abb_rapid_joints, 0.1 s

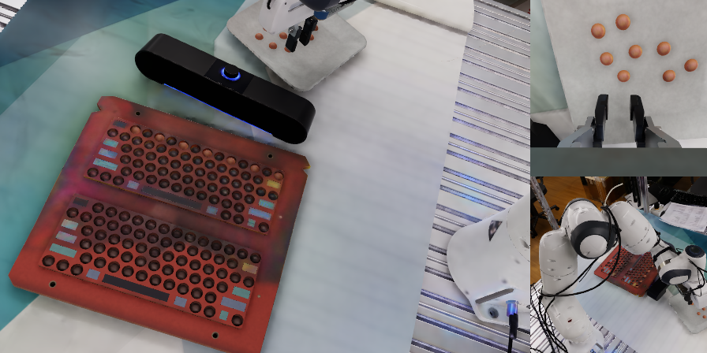R joints -16 19 -15 -136 10 152 36, 423 -270 50, -2 2 -100, -52 -85 -1, 24. Camera 385 415 733, 1 -50 -87, -93 -31 18
MoveAbsJ [-16.1,19.0,-15.3,-135.6,10.2,152.2,36.0], vmax, fine, tool0;
g_MoveTo 23.8;

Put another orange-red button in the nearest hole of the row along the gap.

MoveAbsJ [-17.4,22.5,-14.3,-133.6,11.7,155.2,34.2], vmax, fine, tool0;
g_MoveTo 22.7;
